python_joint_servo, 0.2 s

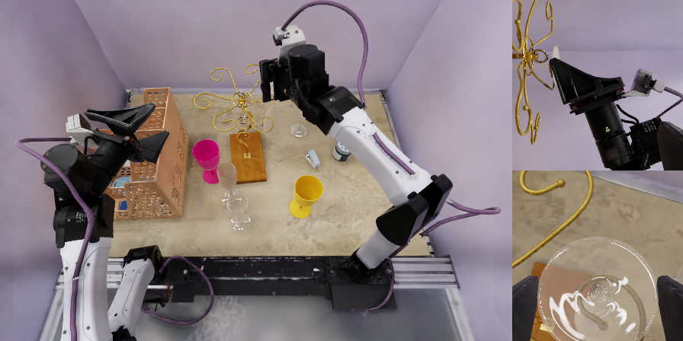R joints 35 97 103 -26 14 5, 437 -47 359, 89 32 -34, 34 -94 0, 70. L joints 9 38 52 -13 30 -90, 257 230 410, 94 -35 1, -1 0 100, 87. Camera -112 11 859, 48 -1 -88, 0 -100 0
right.servo_j([0.605, 1.696, 1.806, -0.453, 0.247, 0.085])
right.gripper.move(0.070)
left.servo_j([0.166, 0.659, 0.899, -0.224, 0.517, -1.572])
left.gripper.move(0.087)

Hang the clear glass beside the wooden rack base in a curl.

right.servo_j([0.606, 1.701, 1.813, -0.469, 0.247, 0.082])
right.gripper.move(0.087)
